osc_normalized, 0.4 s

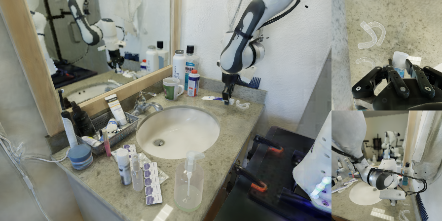R 418 -304 47, -3 -15 -99, -15 98 -14, 36. Camera 110 572 500, 55 -67 -51, -77 -64 0

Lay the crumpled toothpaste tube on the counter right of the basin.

[-0.001, -0.011, -0.070, 0.004, -0.003, 0.000, 1.00]
